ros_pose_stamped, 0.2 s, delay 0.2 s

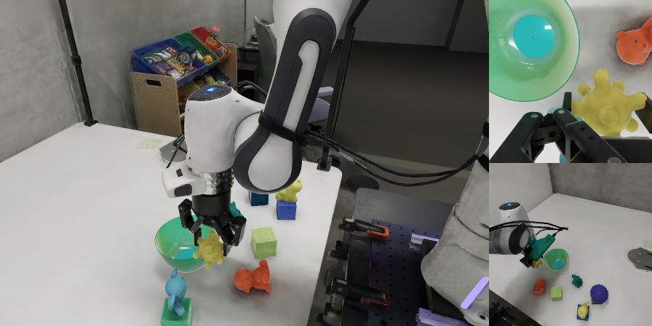R 479 57 135, 4 0 -100, -100 7 -4, 66. Camera 242 520 657, 29 -80 -52, -94 -34 0
pose: {position: {x: 0.4794, y: 0.0570, z: 0.1353}, orientation: {x: -0.682, y: 0.731, z: -0.016, w: 0.015}}
gripper: {position: 0.0656}

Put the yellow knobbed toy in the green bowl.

pose: {position: {x: 0.5278, y: 0.0350, z: 0.1590}, orientation: {x: -0.532, y: 0.847, z: -0.003, w: 0.003}}
gripper: {position: 0.0255}
